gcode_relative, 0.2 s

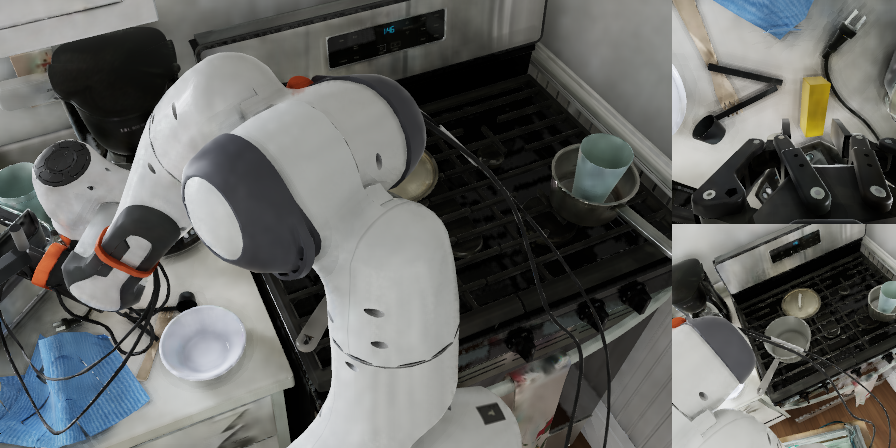R 486 335 82, 25 7 -97, 55 81 20, 45. Camera -243 115 969, 64 -14 -76, -22 -98 -1

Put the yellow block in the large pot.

G91 G1 X0.1 Y0.9 Z-0.5 A0.0 B0.0 C0.0 S45.1
